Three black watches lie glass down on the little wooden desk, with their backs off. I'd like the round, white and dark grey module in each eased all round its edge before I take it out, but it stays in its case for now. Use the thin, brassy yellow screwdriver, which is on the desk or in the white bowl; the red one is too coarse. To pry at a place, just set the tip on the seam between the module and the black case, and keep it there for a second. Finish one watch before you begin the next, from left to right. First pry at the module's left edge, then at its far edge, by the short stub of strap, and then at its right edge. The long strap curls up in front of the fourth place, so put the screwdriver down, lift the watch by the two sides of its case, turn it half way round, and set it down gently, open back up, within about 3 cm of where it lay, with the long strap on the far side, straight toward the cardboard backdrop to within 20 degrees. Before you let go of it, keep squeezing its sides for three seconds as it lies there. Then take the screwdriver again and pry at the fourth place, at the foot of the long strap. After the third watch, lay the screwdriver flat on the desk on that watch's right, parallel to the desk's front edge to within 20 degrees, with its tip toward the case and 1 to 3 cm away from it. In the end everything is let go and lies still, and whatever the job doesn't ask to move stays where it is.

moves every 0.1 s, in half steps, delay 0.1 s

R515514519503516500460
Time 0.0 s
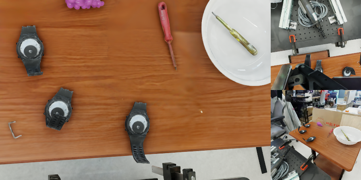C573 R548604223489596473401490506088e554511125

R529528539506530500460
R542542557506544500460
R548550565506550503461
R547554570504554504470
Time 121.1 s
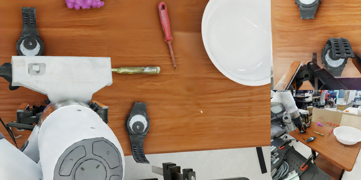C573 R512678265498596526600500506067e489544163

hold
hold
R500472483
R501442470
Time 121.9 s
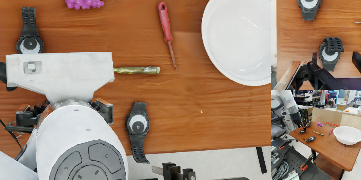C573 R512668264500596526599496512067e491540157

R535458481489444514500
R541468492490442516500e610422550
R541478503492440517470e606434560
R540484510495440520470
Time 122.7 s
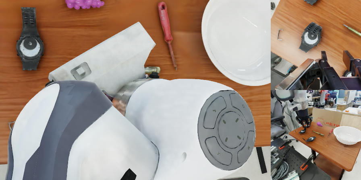C573 R527661265483598514580506560036e509527167

R528496538508440518500
R529498539508440518500
R531500540510440518500
R534502543510440518500
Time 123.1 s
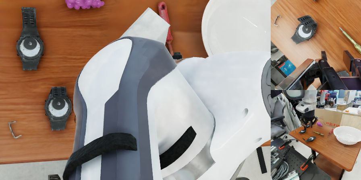C573 R533661269473596509561510579036e515528176

R535508544513440518500
R536512546515440517500
R538518547515442517500
R538520547516442515500
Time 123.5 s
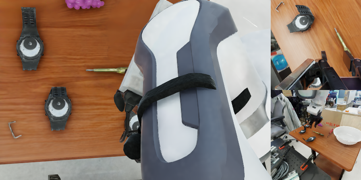C573 R539661274462593504536511593036e521530185

R525516538512456511500e532530556
R521518536513460510500e532530550
R515516534513464512500
R512514534513464512500
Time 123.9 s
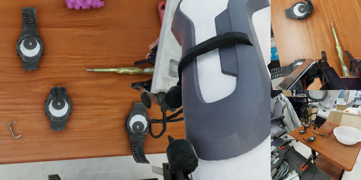C573 R544664278457590500517508598036e525535193

R511510529512470511500
R509510528512476508500
R503512525512478508500
R501512523512480508500
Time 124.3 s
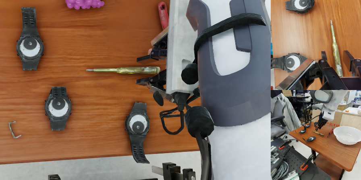C573 R547666280454589497505506600036e527538198

R501514523512480508500
R502514524512482508500
R499510524512486508500
R498504523509490508500
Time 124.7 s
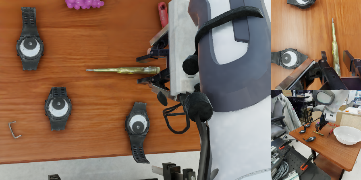C573 R548669281453588495498505600036e528541200

R495498520509492508500
R492494520510494507500
R492494520510494507500
R492492520510494507500
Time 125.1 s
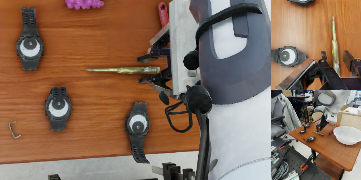C573 R548670281453588494496504600036e529542202

R492494517509496505500
R496494513506500506500
R497496506
R499496501
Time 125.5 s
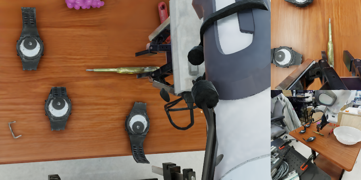C573 R548669283451587496494501600036e530542202

R499496499
R497496497
R497498497
R497498497
R497496497
R497496497
R499496499
hold
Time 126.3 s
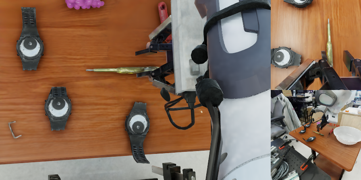C573 R547669284450586497494500600036e530542202

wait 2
R498502496
R500502494
R496516496
R491526495
R490534496501504499500
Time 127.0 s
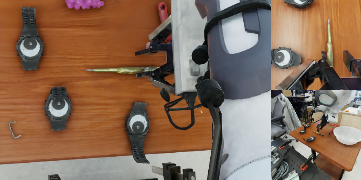C573 R547669283449586497494500600036e530542202

R493536499
R501534501
R504534504
R507534507503500494500
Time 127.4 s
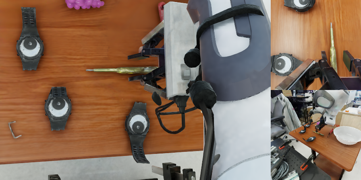C573 R544672282448585497496501600036e530543202

R507536507503500494500
R509538508503500494500
R509538508503498494500
R510532510503498494500
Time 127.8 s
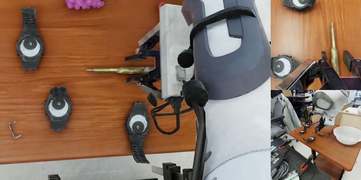C573 R543674282448585497497502600036e529543203

R512526511503498494500
R513522512503498494500
R514518514504498496500
R514518514504498496500
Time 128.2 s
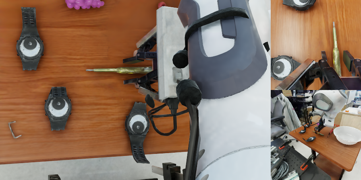C573 R543675281448585496497502600036e529544203

R514518514504498496500
R512518514503498494500
R509514511
R503508508
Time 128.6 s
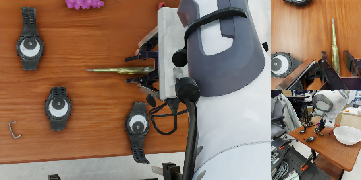C573 R544677282449586497496501600036e529545204

R500504506
hold
hold
R500496497
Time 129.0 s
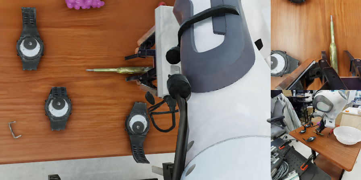C573 R545678283451587497495501600036e528547205

R500496497
R500496497
R500496497
R500496497
R500496497
R500496497
R498498496501500501464
R498498496501500501464
R498498496501500501467
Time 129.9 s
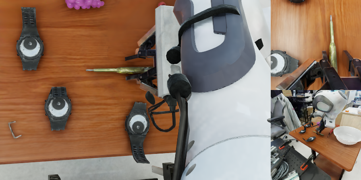C573 R545678283451587497495500600029e528547205

R498498496500500500476
R498498496500500500486
R498498496500500500489
R496476493503500494489
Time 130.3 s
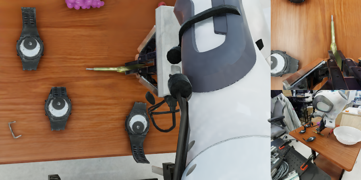C573 R545678283450587497496500600012e528546204

R494454489505498486489
R485436478511496471490
R476426464512494462490
R466428448513496454490
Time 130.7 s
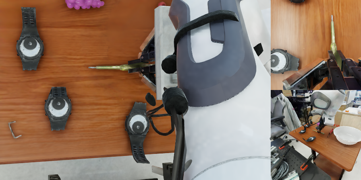C573 R545673283457590502494496600012e526542200

R459432439510496452490
R457440435512498450490
R462444436512498450490
R460450440513498452490e465452383
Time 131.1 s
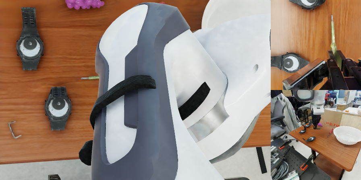C573 R539664277480598508489490599012e517531183

R462456444512498453490e459468392
R472468462509500464490
R475476474509500467490
R481480485509502470490
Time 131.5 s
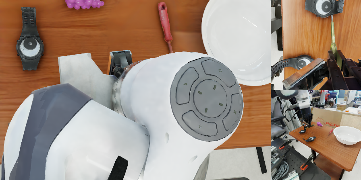C573 R532659268500599513484487598012e511526168

R486480492509502470490
R489482497509502470490
R497484506508502474490
R500490514508502477490
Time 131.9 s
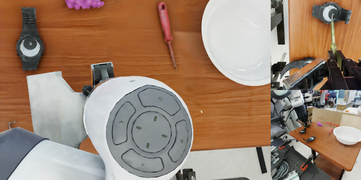C573 R528658264509598515482487597012e507526161

R503492520508502480490
R501494523508502480490
R495496523507502481490
R489498523507502481490
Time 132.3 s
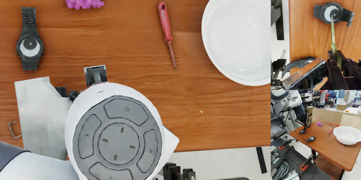C573 R527659264514598517481486597012e503529159

R491496524507502484490
R492494526505502486490
R496490527507502487490
R496490527505502489490
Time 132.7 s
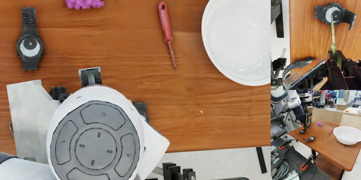C573 R526660263518597517480487597012e500531158

R495488526505502491490
R495488526505502491490
R495490523504500493490
R498494514503500494490
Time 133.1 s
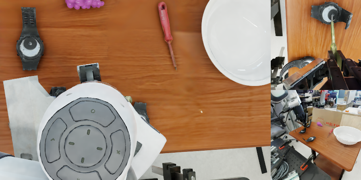C573 R526659265520596519480485597012e499532158

R500498506
hold
hold
R500502497
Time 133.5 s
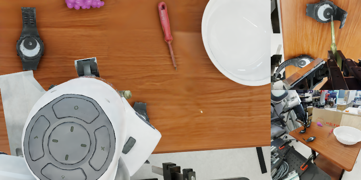C573 R526658267523595520480484597012e497533157

R498500496
R498500496
R498500496
hold
hold
